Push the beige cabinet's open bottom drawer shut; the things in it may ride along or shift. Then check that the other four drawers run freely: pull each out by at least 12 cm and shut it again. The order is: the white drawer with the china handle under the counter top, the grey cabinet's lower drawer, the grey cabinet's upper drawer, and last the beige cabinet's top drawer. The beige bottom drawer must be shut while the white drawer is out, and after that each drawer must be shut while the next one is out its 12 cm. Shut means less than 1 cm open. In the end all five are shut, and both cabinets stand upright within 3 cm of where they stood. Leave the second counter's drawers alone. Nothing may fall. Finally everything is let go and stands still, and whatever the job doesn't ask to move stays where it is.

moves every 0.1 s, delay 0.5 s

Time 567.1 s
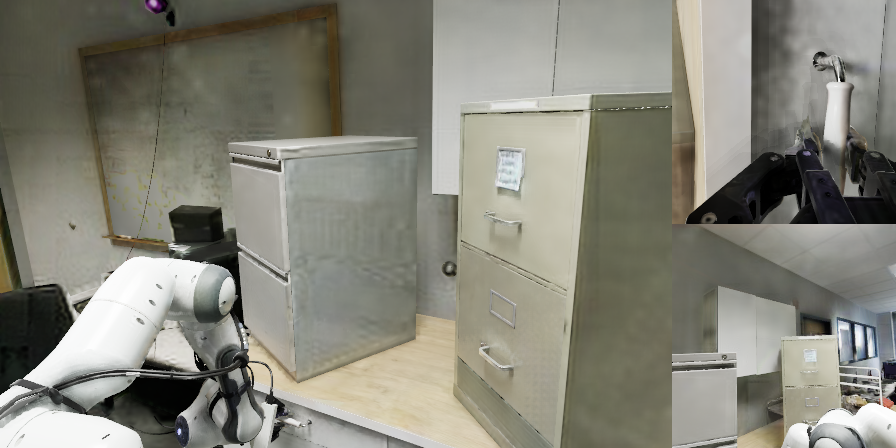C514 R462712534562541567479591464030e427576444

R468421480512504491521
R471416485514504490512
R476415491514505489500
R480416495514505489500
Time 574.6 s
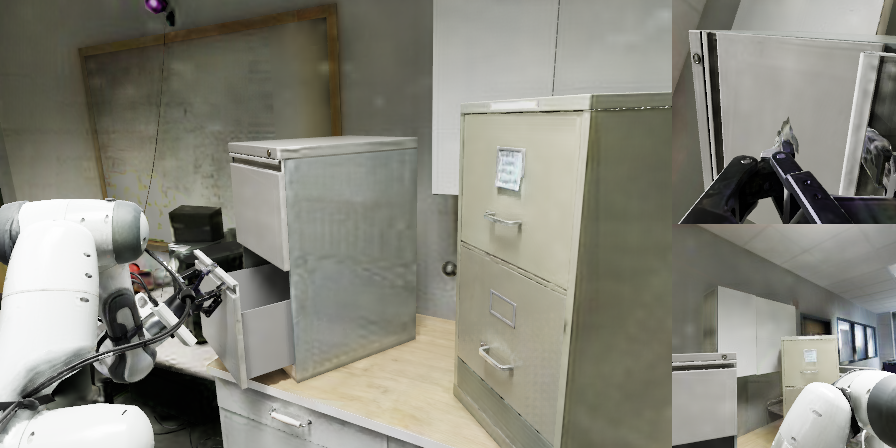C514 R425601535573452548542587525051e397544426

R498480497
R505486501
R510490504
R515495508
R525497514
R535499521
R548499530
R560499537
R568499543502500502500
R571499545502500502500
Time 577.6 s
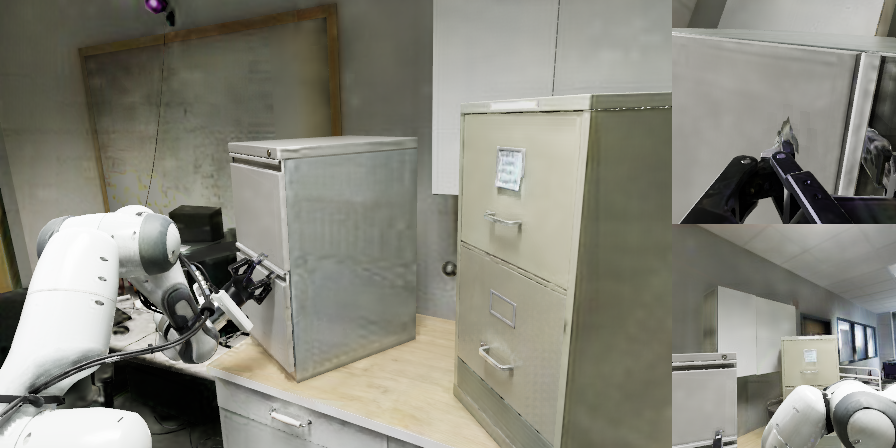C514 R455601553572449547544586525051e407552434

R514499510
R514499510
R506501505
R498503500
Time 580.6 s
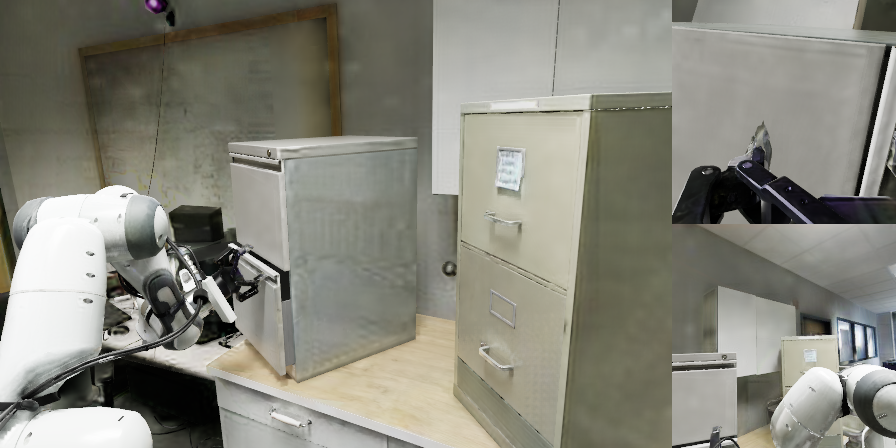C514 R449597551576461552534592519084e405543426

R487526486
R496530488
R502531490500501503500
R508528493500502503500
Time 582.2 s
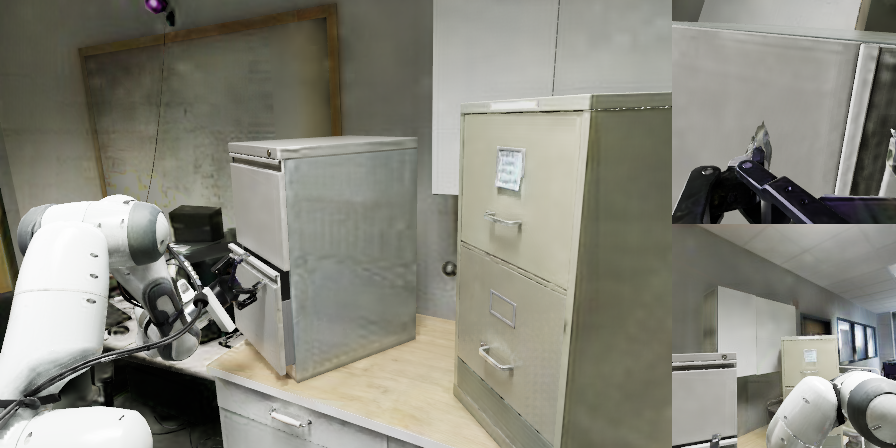C514 R447602550575458551537591520084e404546429

R520521510498500504500
R519522510498499504500
R518522509498499504500
R518522509498499503500
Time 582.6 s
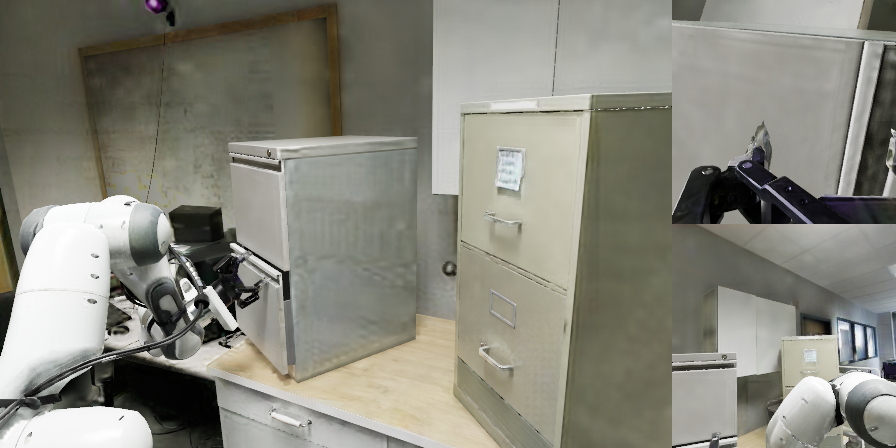C514 R449601551575458550537590520084e405547430

R517522509498499504500
R517522509498500504500
R517522508498500504500
R515522507498500504500
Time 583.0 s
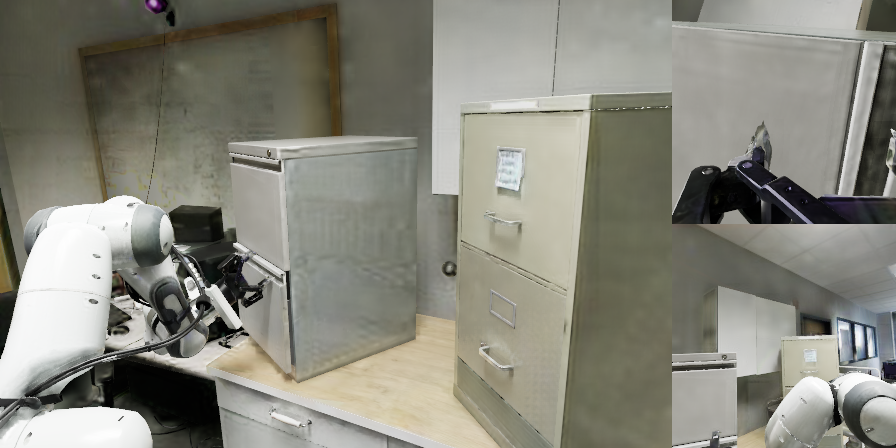C514 R451601553575458550537591520084e406547431

R514522507498499504500
R512522506498499504500
R512522506498499504500
R512522505498499504500
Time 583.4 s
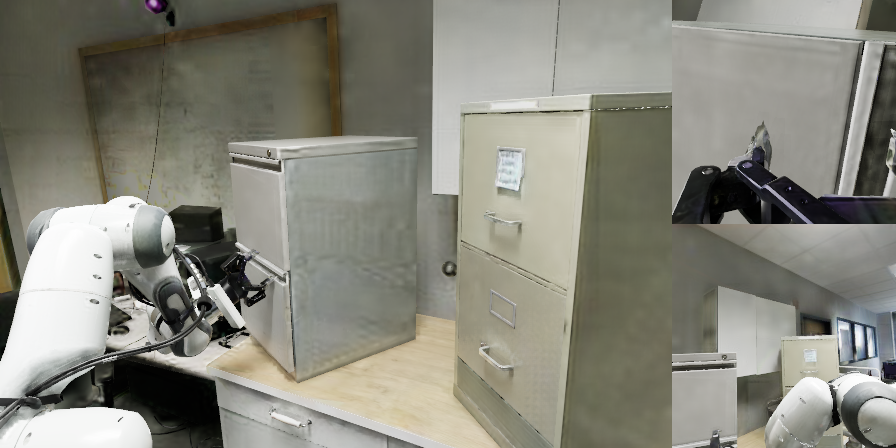C514 R453601554575458550537591520084e406548431

R511522505498499504500
R511522505498499504500
R511522505498499504500
R508522503498499504500
R505521501498499504500
R499521497498499504500
R493521493498499504500
R487511489498499503500
R482501485499500503500
R483478481
R485457478500501502500
R491436478
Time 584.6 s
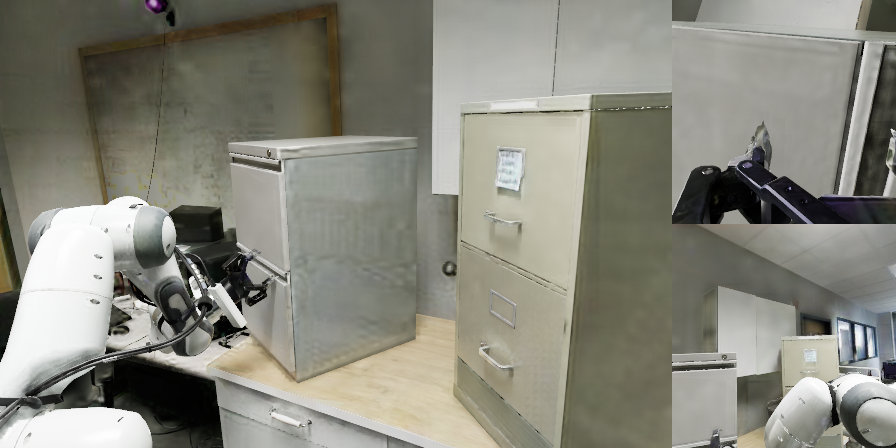C514 R453601554575458550537591520084e406548431

R495425478499502501500
R499421480498502502500
R501423483498501502500
R504426488497500502500
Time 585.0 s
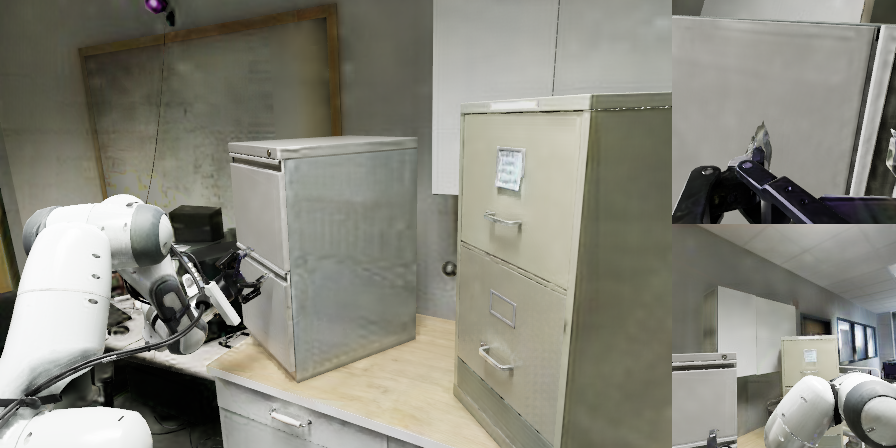C514 R448597554574457551537590522084e405546429

R507428491497500502500
R511436496497499502500
R513441502497499502500
R514455507497499501500
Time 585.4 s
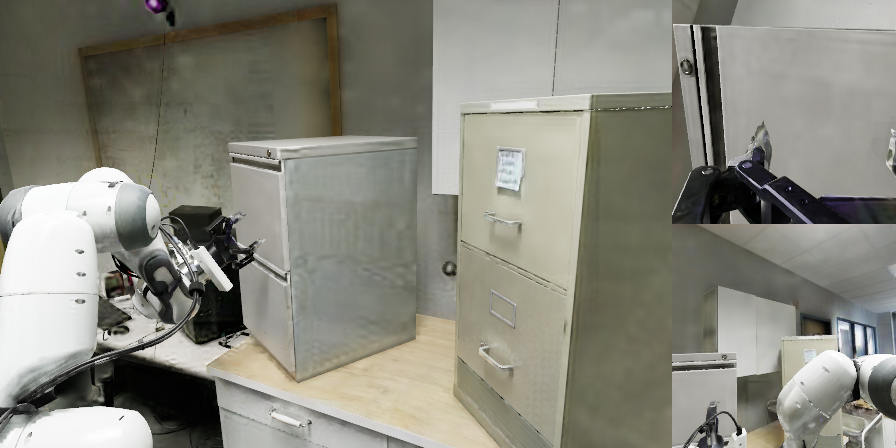C514 R446569551574453547540588525084e406536419

R514467511
R513483513497499501500
R513494514497499501500
R510504514497498501500
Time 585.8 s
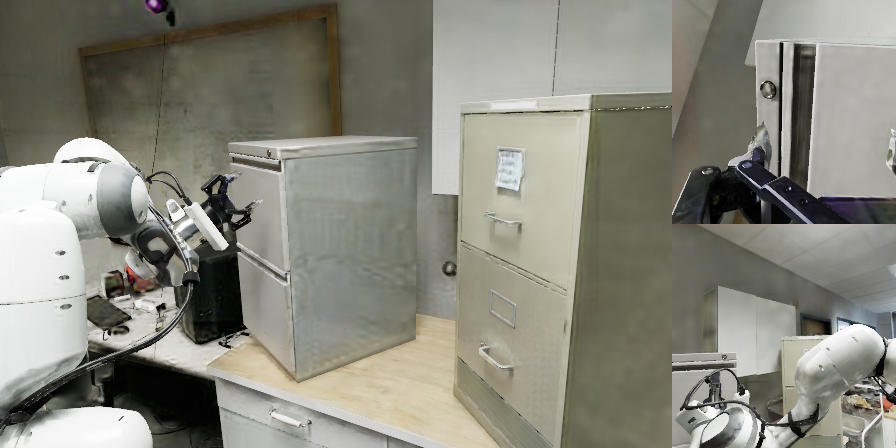C514 R447542548575452546541587527084e407528408

R508509513497498502500
R505513512497498502500
R502514511497498502500
R501515511497498502500
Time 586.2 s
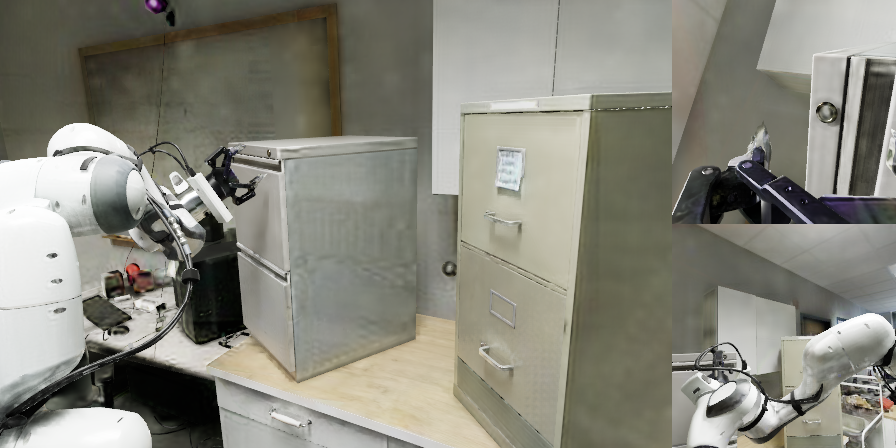C514 R451527549575451545541587527084e408526404

R501515511497499502500
R501515511497499502500
R502513509
R502510506
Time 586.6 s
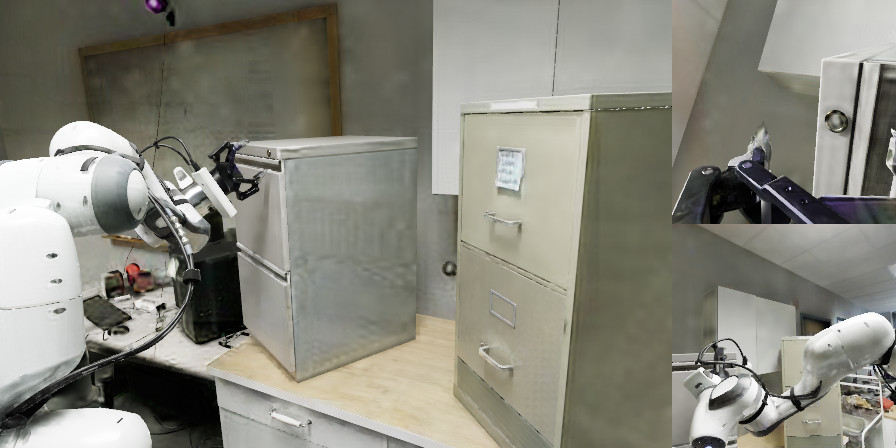C514 R453525550574451545541587527084e409526404

R501505503
R501502501
hold
hold
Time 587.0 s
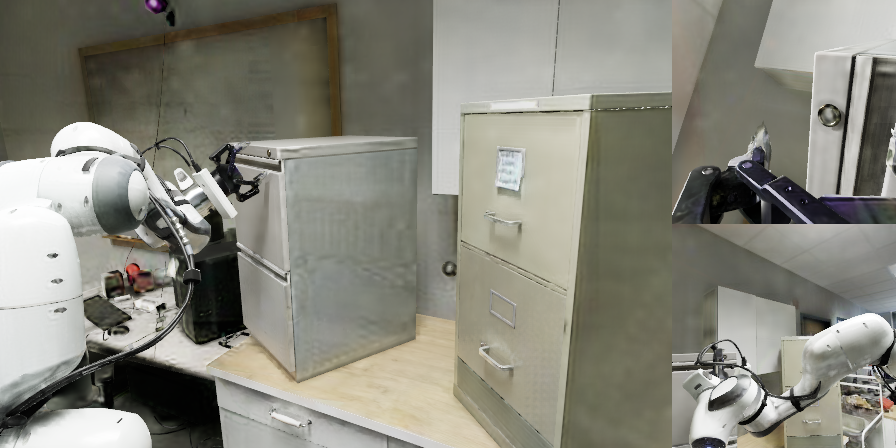C514 R453527551574452547540588526084e409527404

hold
R500501498
hold
hold
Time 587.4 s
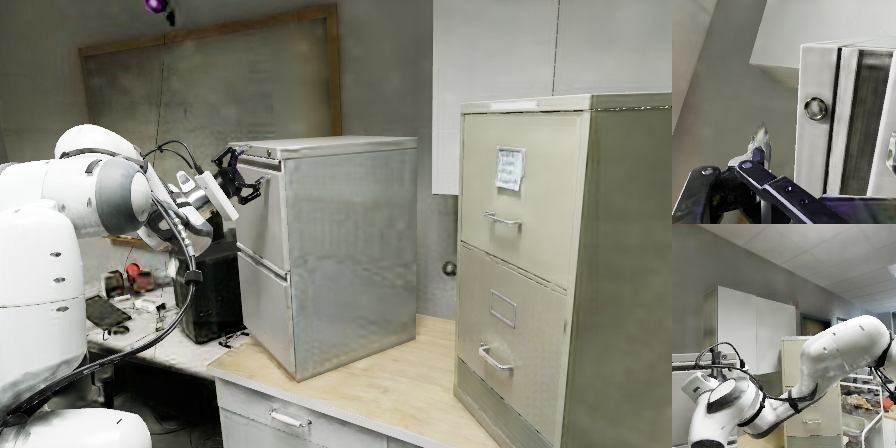C514 R454529553574453547540588525084e409527406

hold
hold
R496498496501500498500
R493497494501501496500
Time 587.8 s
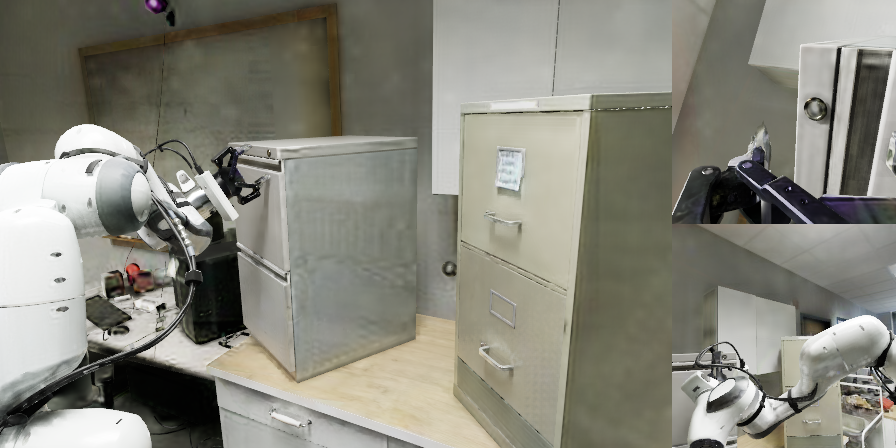C514 R454529553575453547539588525084e409527406

R490492492501501496500
R487488490502501496500
R488485490502500497500
R490484490502500497500
R493486490501500497500
R495489491501500497500
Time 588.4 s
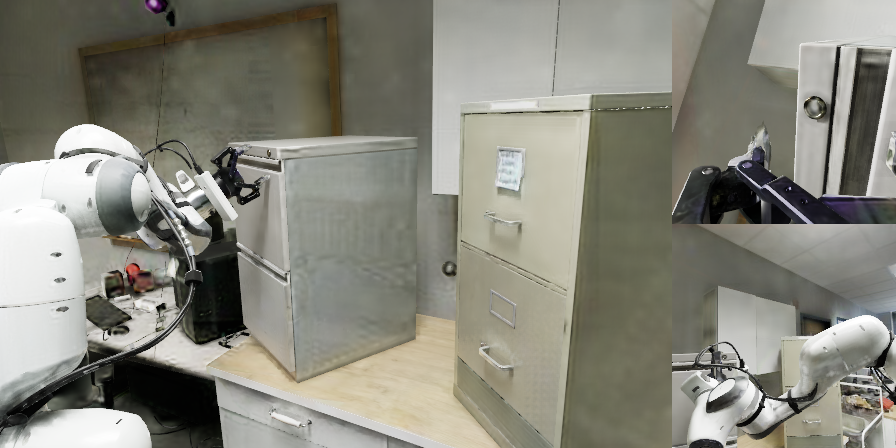C514 R453529553575453547540588525084e409527406

R495492493
R495495494
R495496494
R495497495
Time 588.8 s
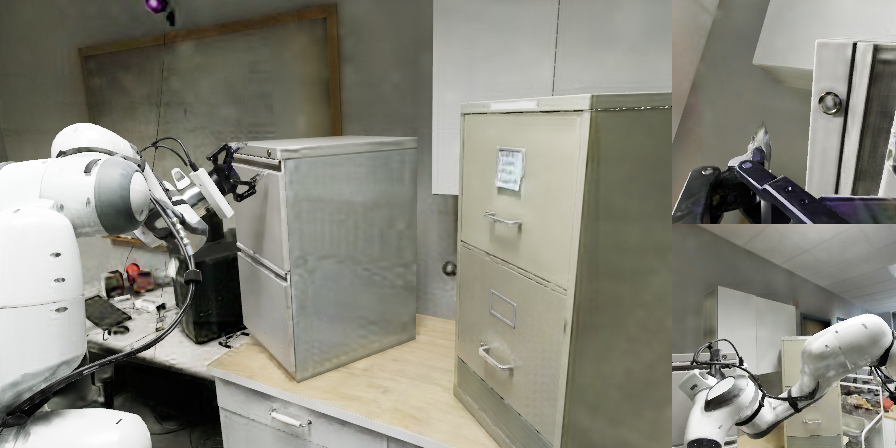C514 R451526552574452547540588526084e409527405

R495496495
R496497495
R497497494
R498499495
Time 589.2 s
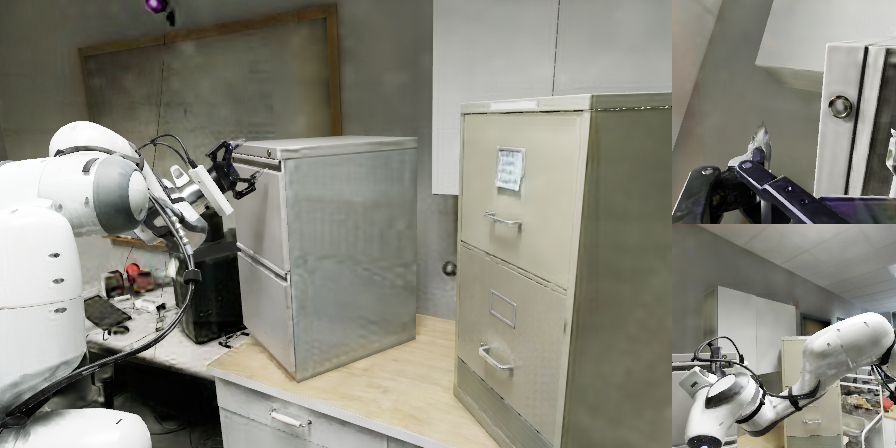C514 R451525551574452546541588526084e409527404

R500500496
R501500498
hold
hold
hold
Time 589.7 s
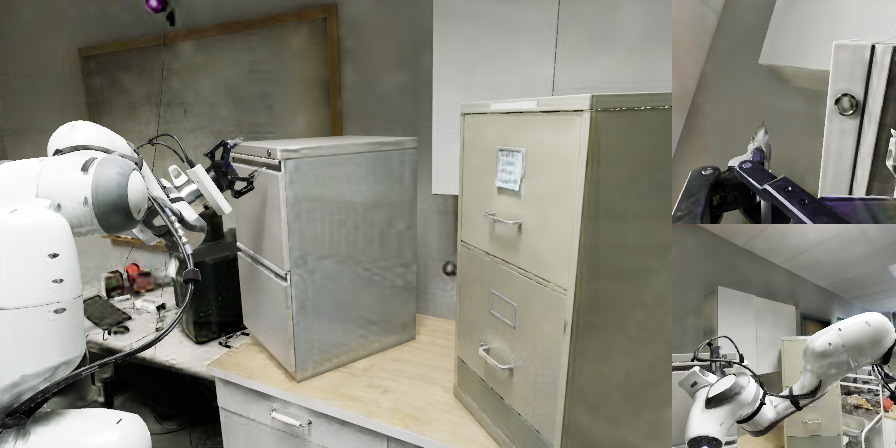C514 R450524551574451547542587526084e409526404

hold
hold
R504500505
R508500509502500501500
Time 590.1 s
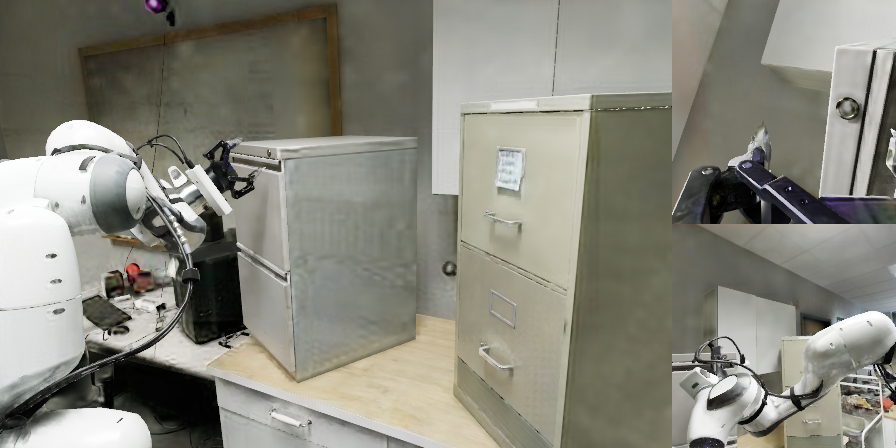C514 R450524550573450546543587526084e409526403

R512500513
R515500516
R515500518
R514501520
R512501521
R511502520
R510501520
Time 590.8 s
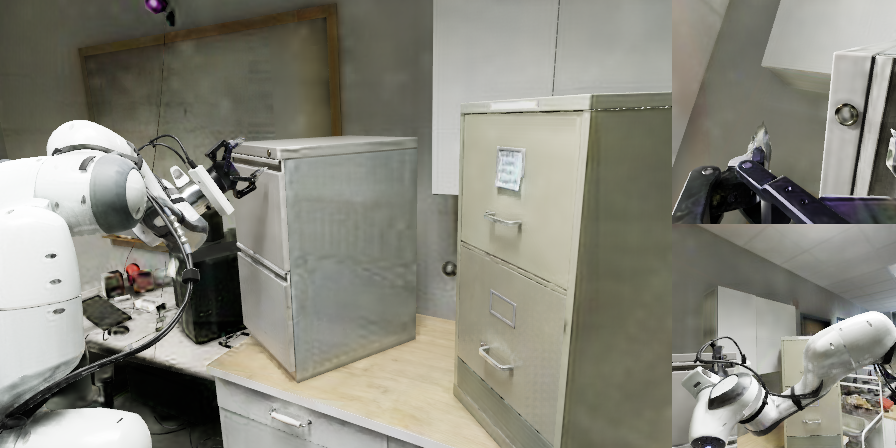C514 R452523550573450545543586527084e409526403

R509501519
R509501519499499501495
R509501518499499501495
R507501517499498501488
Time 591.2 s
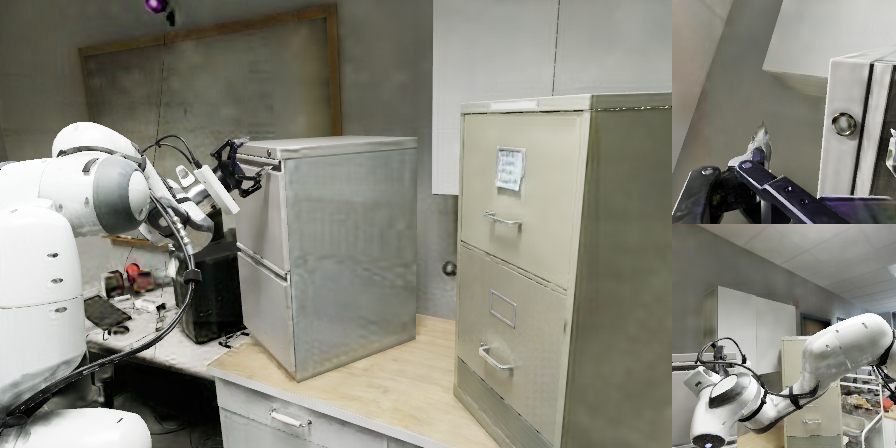C514 R455523551574449544543586527084e409527405

R506501517499498501492
R505499515499498501482
R504497514499499502488
R501492512499499501482
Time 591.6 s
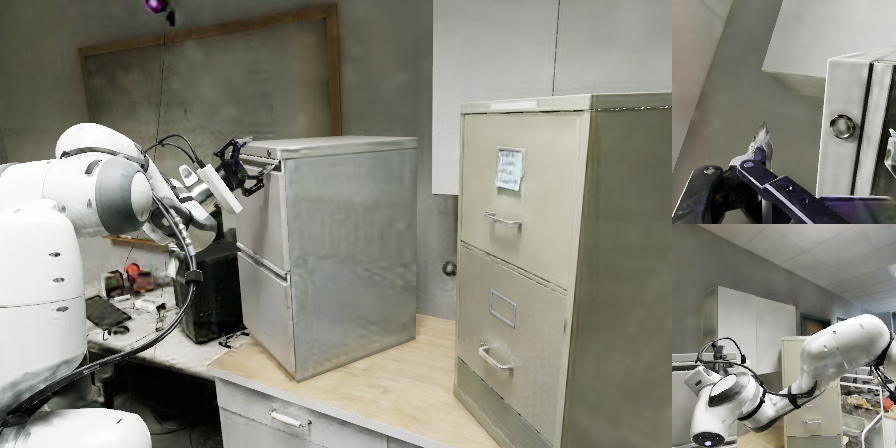C514 R456523552574449544544586527081e409527406

R498484509500499501491
R493481505500499501492
R487475501
R479475496
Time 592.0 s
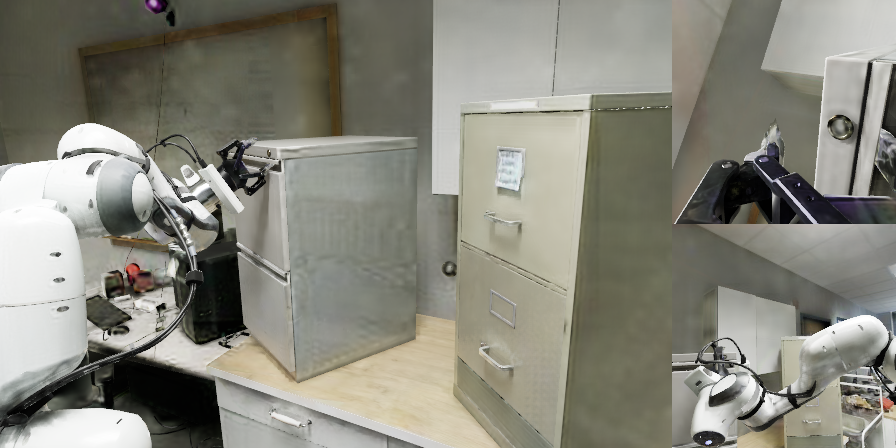C514 R457524553574449545543586526059e410528406

R472475491
R460475484
R449475477
R438475469
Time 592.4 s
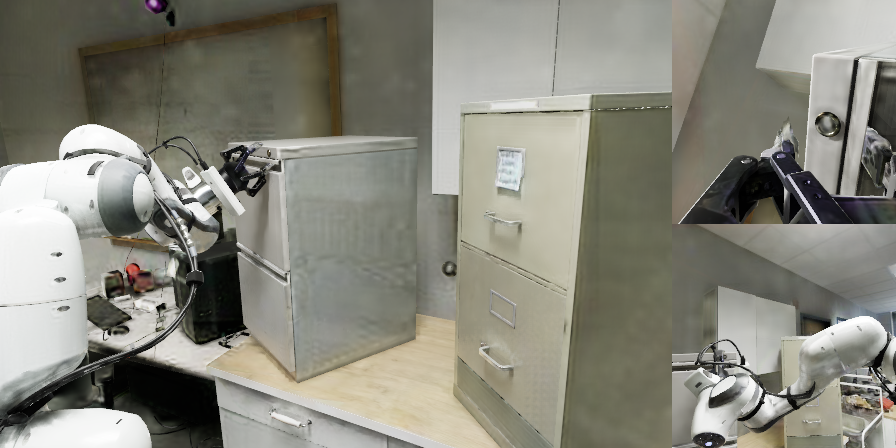C514 R457525553574450545542587526051e410528406

R431475465
R428475462
R427475462501498498500
R434475466501498498500
R441475470501498498500
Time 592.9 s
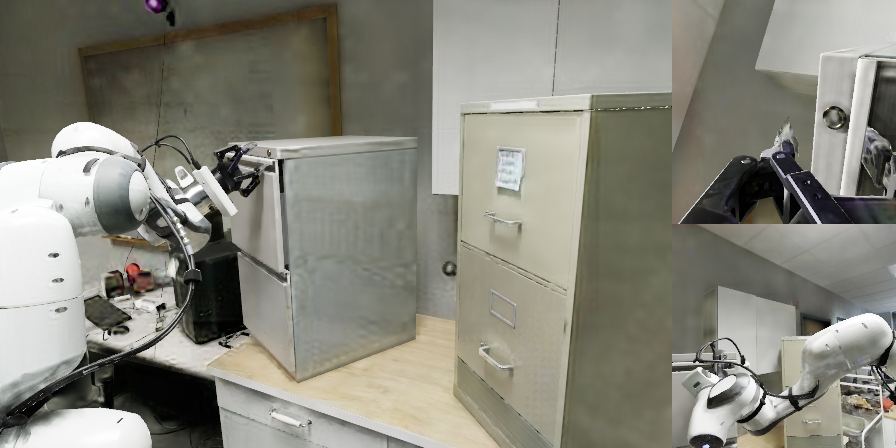C514 R452525550575452545541587526051e409527404

R453475478501498498500
R462475483501498497500
R472475489501498497500
R478475493
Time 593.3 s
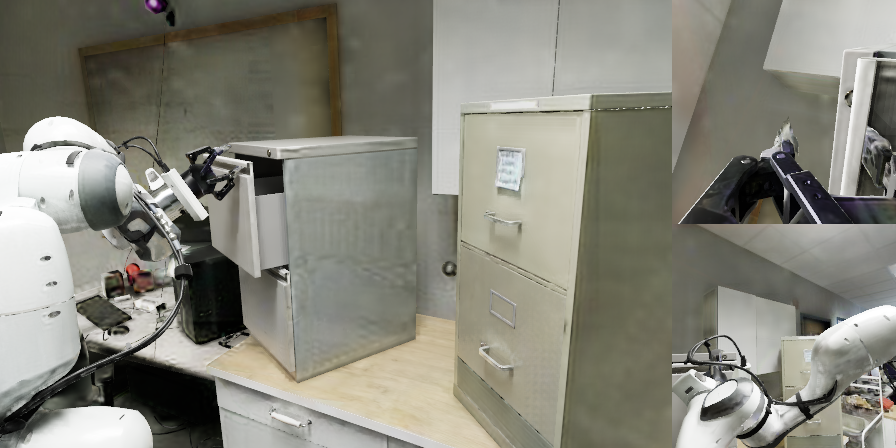C514 R437525541576452545541588525051e406524397

R482475496
R483475497
R483475497
R483475497
